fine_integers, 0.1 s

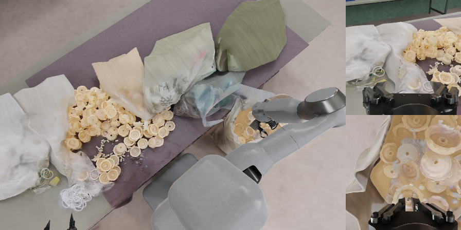R -1 -656 -34, -33 -42 -85, 94 -2 -35, 12. L 303 449 243, 78 -30 -56, -37 -93 -2, 88. Camera 121 6 1201, 23 -19 -95, -64 -77 0
-133,-65596,-3450,20390,21628,-8457,1191,30348,44850,24336,25901,-5110,13890,8780

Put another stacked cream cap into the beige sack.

-136,-65726,-2678,20391,21636,-8443,2305,30348,44850,24336,25901,-5110,13890,8780
